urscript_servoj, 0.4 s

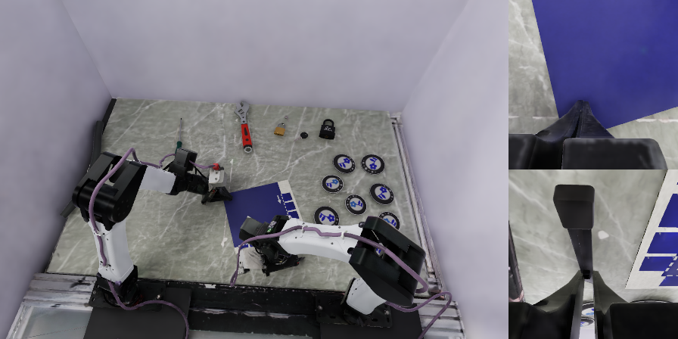R joints 63 92 48 -50 4 -43, 122 -137 28, 3 -8 -100, 96 29 0, 9. L joints -18 114 50 9 60 50, 319 62 20, 2 -92 -40, -100 -2 -1, 0. Camera -133 -42 920, 53 3 -85, 6 -100 1
servoj([1.1049, 1.5991, 0.8328, -0.8712, 0.0618, -0.7577]) # right
rq_move(228) # right
servoj([-0.3094, 1.9825, 0.8690, 0.1647, 1.0423, 0.8764]) # left
rq_move(255) # left

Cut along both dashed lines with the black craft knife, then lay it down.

servoj([1.1423, 1.7017, 0.8871, -0.9287, 0.1625, -0.6172]) # right
rq_move(254) # right
servoj([-0.3014, 2.0073, 0.8626, 0.1099, 0.9859, 0.8856]) # left
